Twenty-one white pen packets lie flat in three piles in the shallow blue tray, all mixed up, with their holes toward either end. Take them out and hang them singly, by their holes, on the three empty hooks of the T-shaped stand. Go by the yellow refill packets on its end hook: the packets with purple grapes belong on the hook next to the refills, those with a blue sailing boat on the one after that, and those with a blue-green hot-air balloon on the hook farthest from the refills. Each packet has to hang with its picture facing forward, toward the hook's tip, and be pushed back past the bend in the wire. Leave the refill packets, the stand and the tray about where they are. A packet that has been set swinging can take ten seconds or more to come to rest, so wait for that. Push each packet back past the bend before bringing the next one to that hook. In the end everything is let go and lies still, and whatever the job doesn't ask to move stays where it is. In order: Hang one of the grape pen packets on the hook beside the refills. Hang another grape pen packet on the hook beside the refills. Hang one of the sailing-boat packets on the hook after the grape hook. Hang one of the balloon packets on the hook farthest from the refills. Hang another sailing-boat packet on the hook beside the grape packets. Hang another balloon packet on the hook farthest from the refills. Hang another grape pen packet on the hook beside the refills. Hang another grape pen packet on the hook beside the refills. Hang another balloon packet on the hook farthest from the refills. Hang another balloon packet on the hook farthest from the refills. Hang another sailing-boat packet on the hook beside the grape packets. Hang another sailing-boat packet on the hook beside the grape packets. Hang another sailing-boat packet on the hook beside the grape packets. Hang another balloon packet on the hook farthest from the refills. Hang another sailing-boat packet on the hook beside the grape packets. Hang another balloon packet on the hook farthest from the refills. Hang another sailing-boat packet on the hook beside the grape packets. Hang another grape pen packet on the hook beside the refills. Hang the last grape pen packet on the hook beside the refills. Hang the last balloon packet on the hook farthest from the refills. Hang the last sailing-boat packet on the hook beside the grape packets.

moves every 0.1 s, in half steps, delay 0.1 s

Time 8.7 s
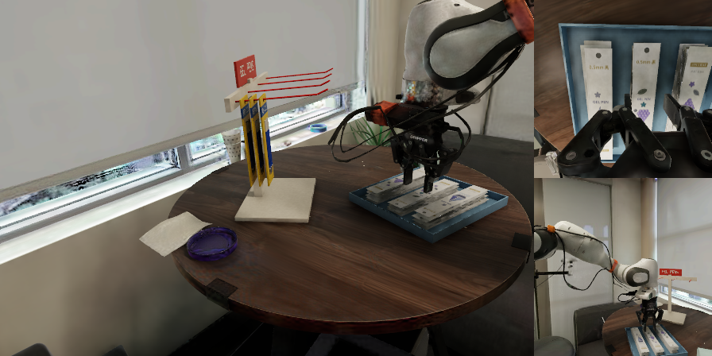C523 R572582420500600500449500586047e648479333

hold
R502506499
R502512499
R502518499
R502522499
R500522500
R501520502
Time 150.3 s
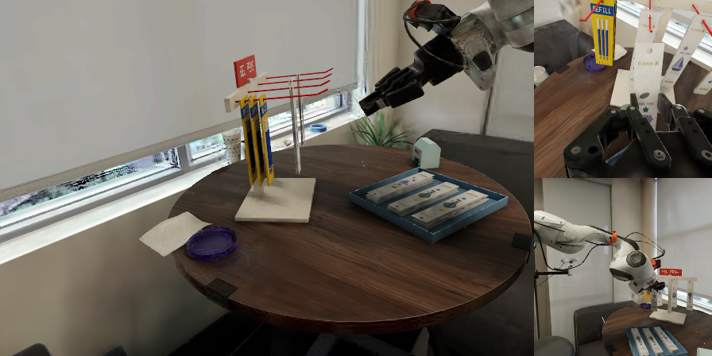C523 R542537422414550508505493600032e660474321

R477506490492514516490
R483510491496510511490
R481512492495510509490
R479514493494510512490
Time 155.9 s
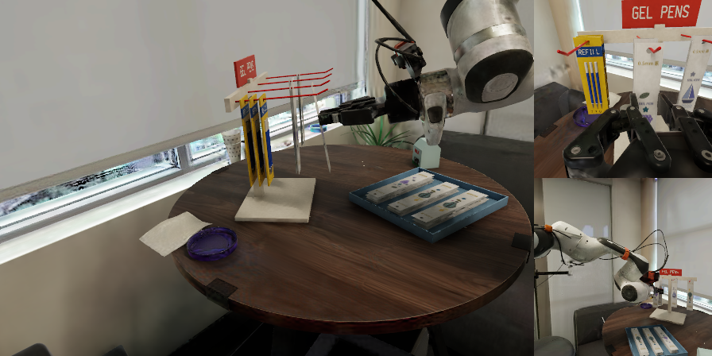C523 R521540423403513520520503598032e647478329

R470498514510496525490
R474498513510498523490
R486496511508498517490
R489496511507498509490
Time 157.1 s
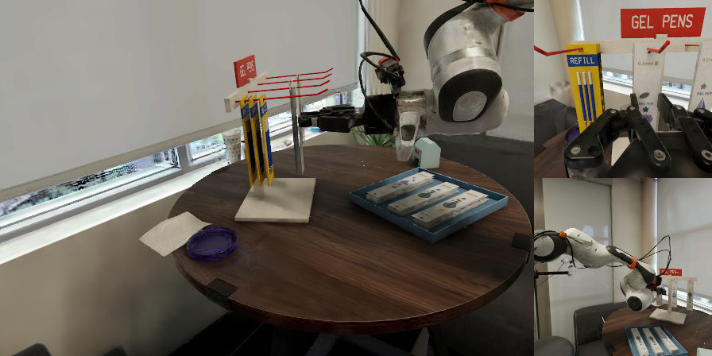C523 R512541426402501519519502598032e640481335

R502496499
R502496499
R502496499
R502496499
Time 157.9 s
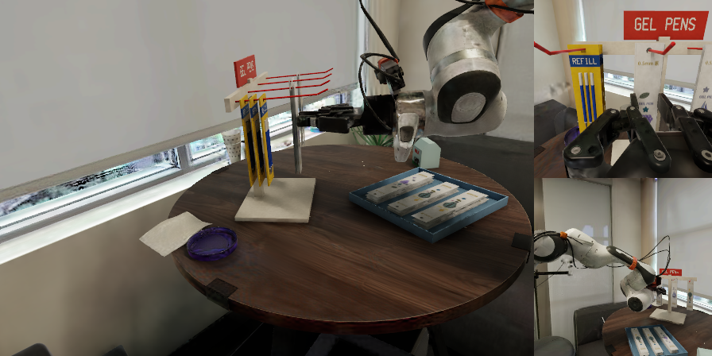C523 R512540426402500519519500598032e640481335

R506500501
hold
hold
hold
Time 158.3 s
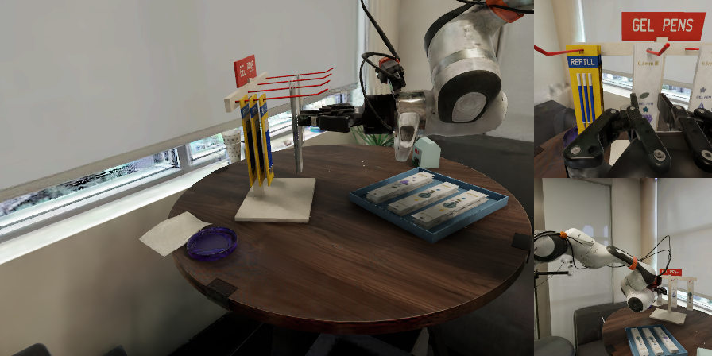C523 R512540426402499519519500598032e640481335

R503502498500500500515
R503502498498500501515
R532500492500500500515
R561500487500500500509
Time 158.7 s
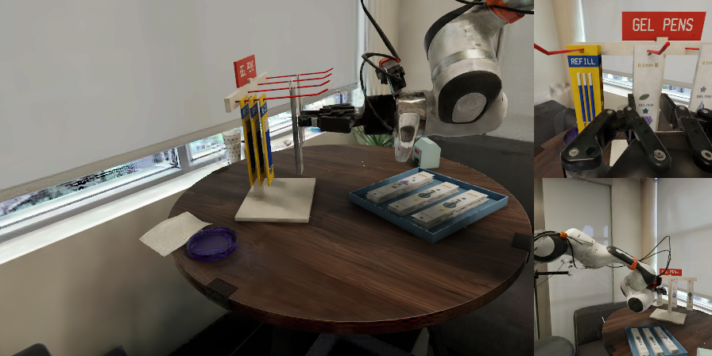C523 R513540426402499519519501598046e641481335

R578504486502494483500
R588504482505488468500
R586506483507482454500
R581512489506482447500
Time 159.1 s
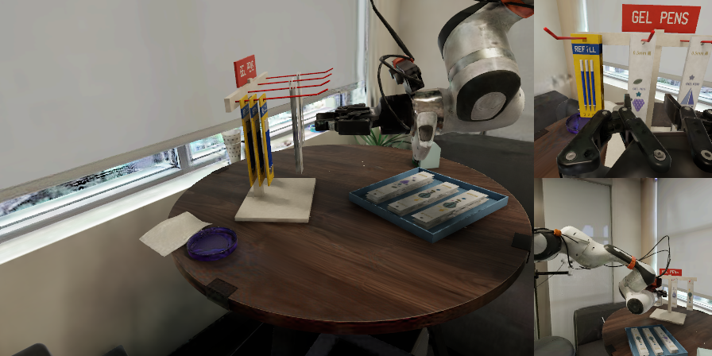C523 R522543426401506515515497599047e645479333

R577520498507484444500
R574528503507486444500
R571536510507488444500
R569538517508488443500
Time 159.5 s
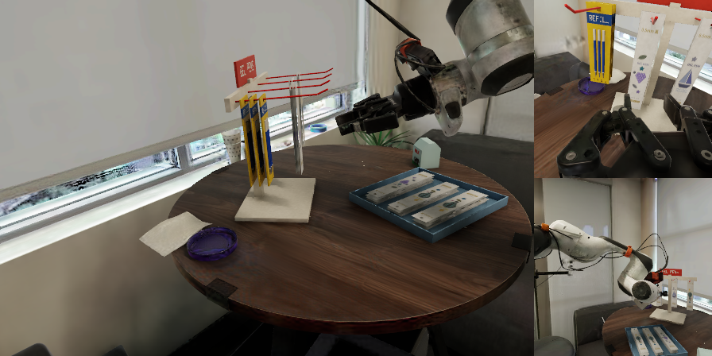C523 R532547425405532504501490600047e650477330

R566536522509488444500
R562532530512490444500
R556530535512490444500
R554528536513488446500
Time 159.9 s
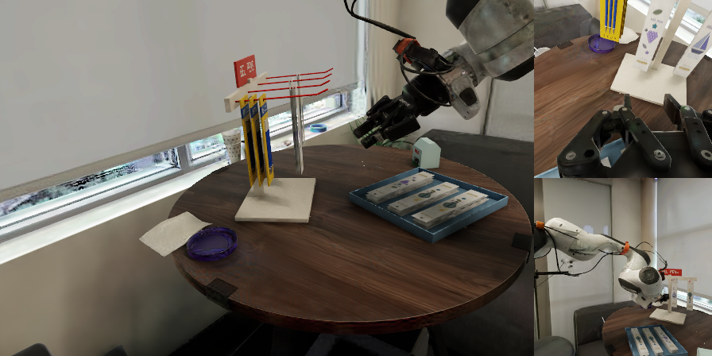C523 R543555425418557497488488599047e652477330

R550530537513488446500
R547534540512486447500
R545538544511486446500
R542540546511486446500
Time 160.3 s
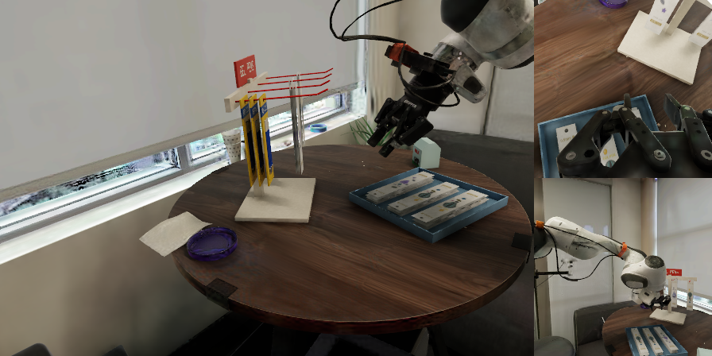C523 R552562426436577495476487596047e651477331

R538542549512486444500
R536542548513486446500
R531544549515486445500
R526542546516486446500
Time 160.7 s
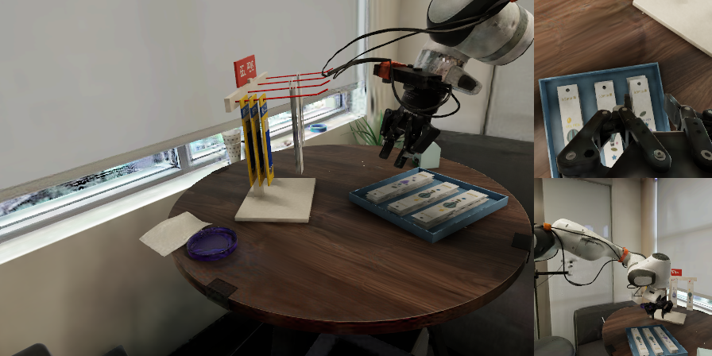C523 R561571429460592492463492593047e647479334

R509524541513490462500
R503520539513492464500
R501516537512492467500
R501514537514492469500
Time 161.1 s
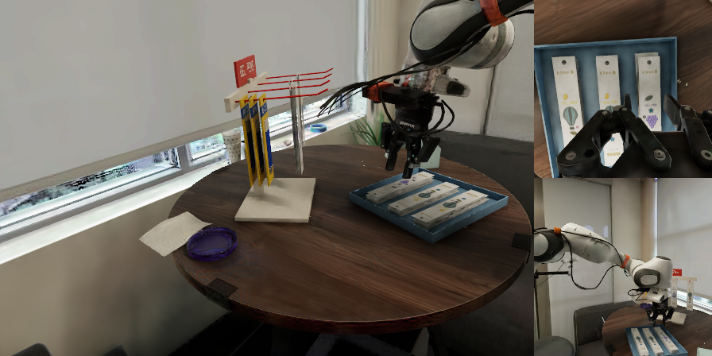C523 R565578430481598493455498589047e642482338

R495510535513494474500
R490506533512496480500
R488502530512498486500
R488500530511500489500
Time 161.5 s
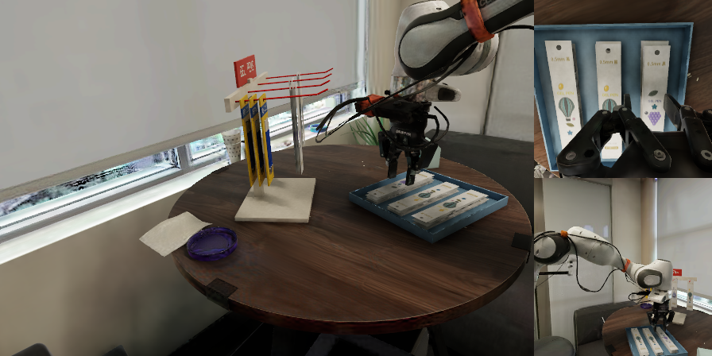C523 R567583431492600494451501587047e639484340

R488500527511500489500
R488500527511500489500
R485498527513498490500
R483492526511500491500
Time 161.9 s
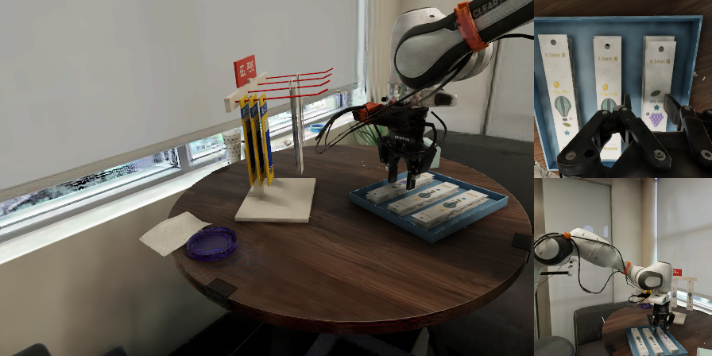C523 R568586432497600495450503587047e637484341

R483486526511500494500
R484484525510502497500
R484484525510502497500
R484484525510502497500
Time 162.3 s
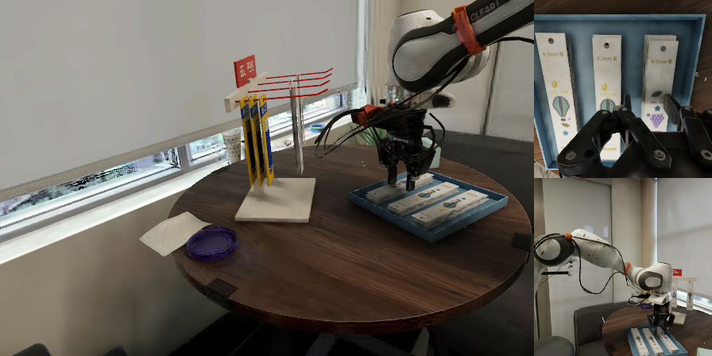C523 R568587432498600495450503587047e636485341

R483484524510500497500
R483486521509500498500
R487492516506500498500
R493496511
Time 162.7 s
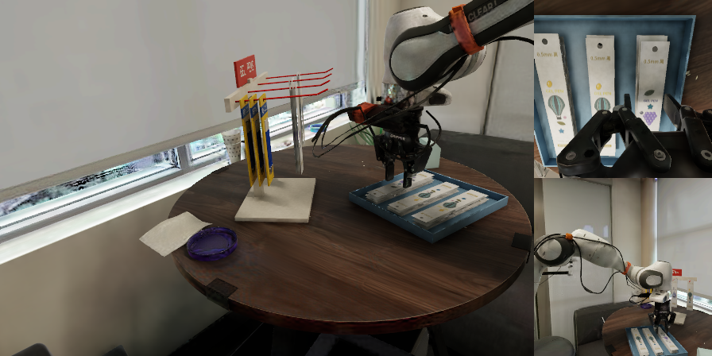C523 R566585434499600498450501587047e635485341

R498500507
hold
hold
hold
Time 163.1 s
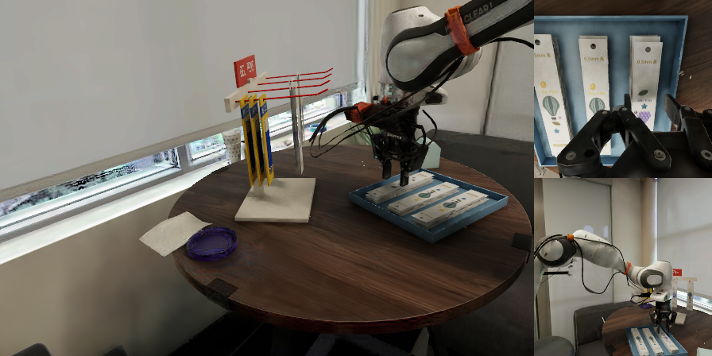C523 R566585435500600500450500587047e634486342

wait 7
R500504497
R499510496
R499516496
R498518497
R498516497
R498512497
R498510497
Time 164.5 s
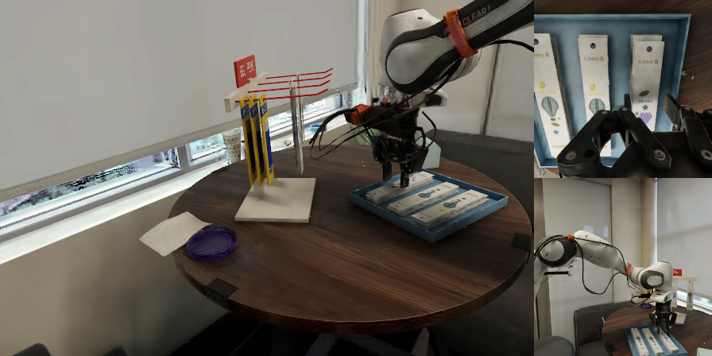C523 R566586435501600499451501587047e634486342

R498508497
R498508497
R496506498
R496504498
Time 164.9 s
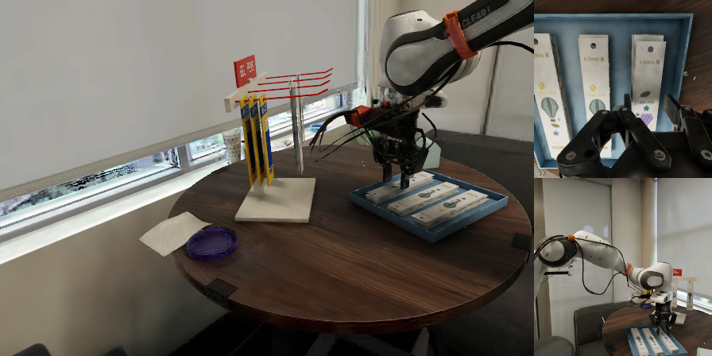C523 R566587435501600499450501587047e634486342

hold
hold
hold
hold
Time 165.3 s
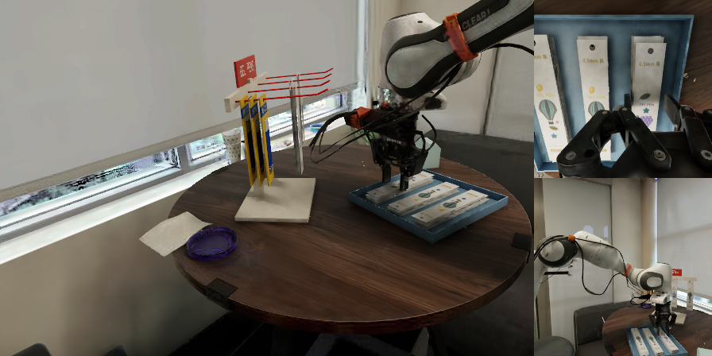C523 R566587435500600500450500587047e634486342

hold
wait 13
R502500499499502498460
R501500502500502500460
R501500502500502500460
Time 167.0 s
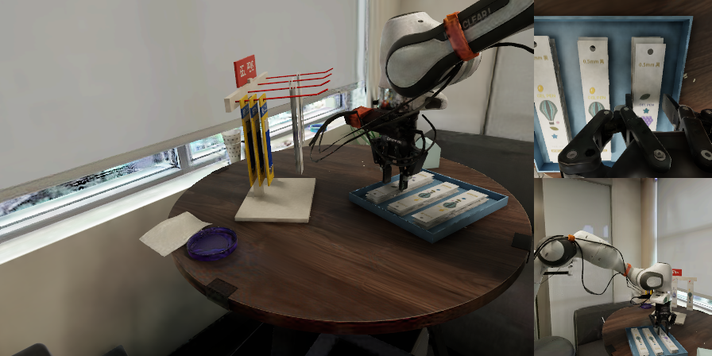C523 R565587435500600500450500587040e634486342

R501500502500502500465
R501500502500502500468
R500500500500500500468
R500470500499500498468
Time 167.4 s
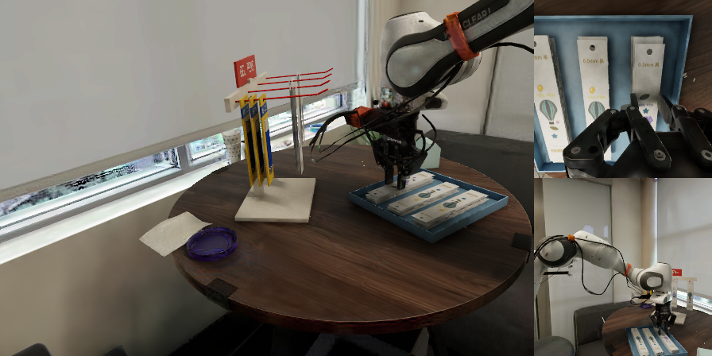C523 R566587435500600500451500587032e635486342

R500440500
R496418495496508514490
R494406492494516528490
R492406486491522540490
R492414481489524544490
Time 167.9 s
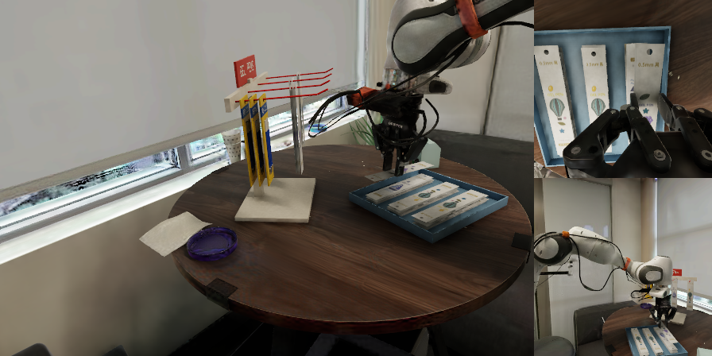C523 R564577435490600499455497589032e638484340

R489422473490522546490
R481428469493522549490
R474434467493520549490
R473436465496522549490
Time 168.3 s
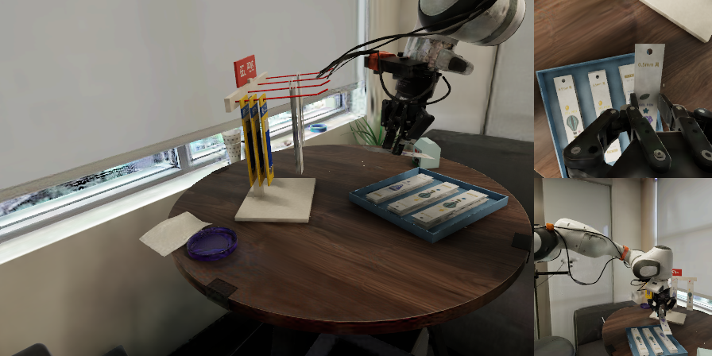C523 R561564432466594496470493595032e647479335

R471438467496522549490
R470438465496522549490
R468438466494522548490
R467438468494522548490
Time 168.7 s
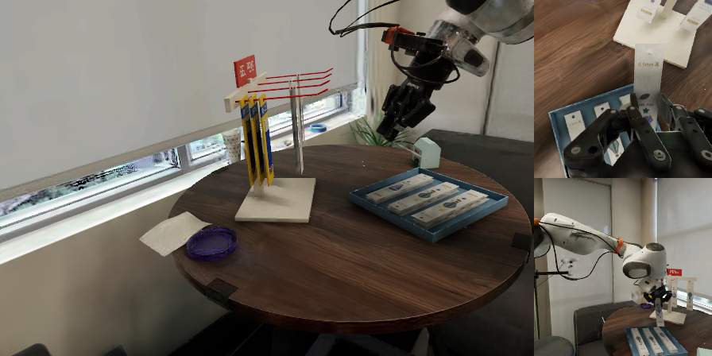C523 R555553428442581498485491598032e654476328

R461440470496522547490
R456444471497522548490
R448448473497524548490
R442452475496524547490
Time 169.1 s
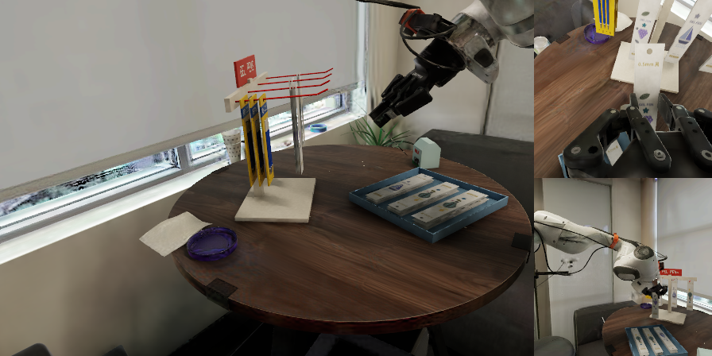C523 R548544424423563504500493600032e659475323

R448464483497520541490
R459476489498516532490
R470484498500512526490
R476486501502510522490
